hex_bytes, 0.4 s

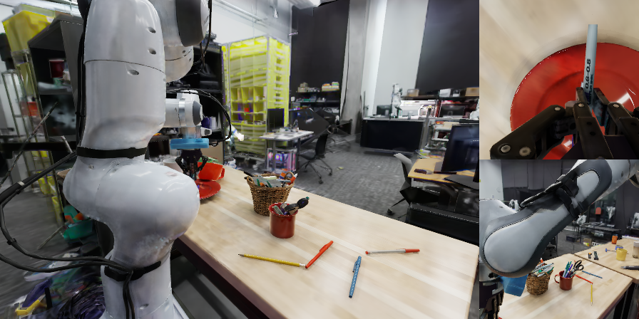R -191 303 907, 2 100 3, -100 2 -5, 10. Camera 409, 0 24 97, 100 0 0

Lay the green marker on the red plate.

62E90F7E77F77FD83AFFF
